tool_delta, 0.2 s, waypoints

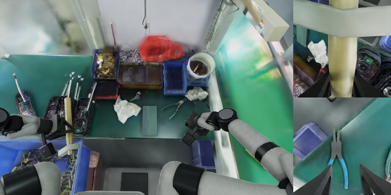R 214 789 238, -10 99 4, -77 -11 63, 38. L -316 675 195, 50 86 10, -82 51 -26, 30. Camera 1108, 0 89 46, 100 0 0

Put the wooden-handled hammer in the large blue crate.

R491483508512496505501 L521616464472486465470
